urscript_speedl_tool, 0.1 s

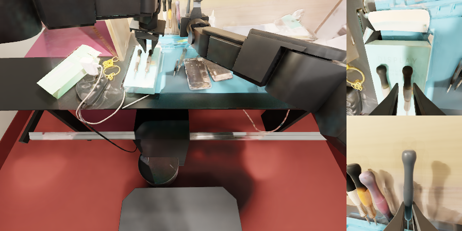R 55 334 640, -21 14 97, 98 7 20, 10. L -87 350 470, -12 99 1, 99 12 -7, 21. Base. Camera 419, -1 86 50, 100 1 0

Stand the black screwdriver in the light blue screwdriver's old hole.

speedl(in_tool([-0.007, 0.004, 0.001, 0.00, 0.00, 0.00]), a=5) # right
rq_move(255) # right
speedl(in_tool([-0.027, 0.034, -0.038, -0.27, -0.16, -0.09]), a=5) # left
rq_move(199) # left
set_base([0.000, 0.000, 0.00])
